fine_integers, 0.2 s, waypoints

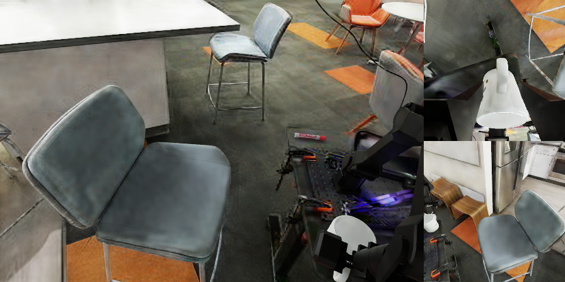R 93 288 232, -10 -33 -94, 95 -30 1, 52. Camera 388 533 762, 7 -74 -67, -99 -14 5
9263,28759,23167,23407,17104,-4089,5176

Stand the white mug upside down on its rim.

9460,29389,24426,23662,17286,-3574,5308
